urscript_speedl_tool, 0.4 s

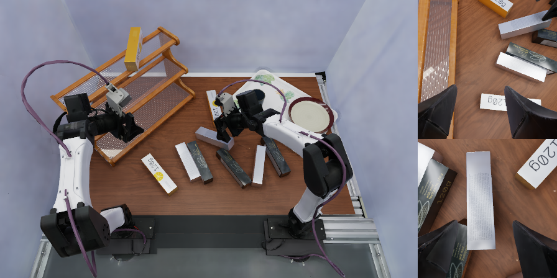R 66 847 522, -62 70 37, 60 11 79, 73. L -245 716 467, 62 48 62, 73 -7 -68, 61. Camera 966, 1 87 49, 100 -1 0

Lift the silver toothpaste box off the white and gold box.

speedl(in_tool([0.000, 0.000, -0.001, -0.01, 0.00, 0.01]), a=5) # right
rq_move(41) # right
speedl(in_tool([-0.068, 0.049, 0.003, -0.23, 0.00, 0.13]), a=5) # left
rq_move(72) # left
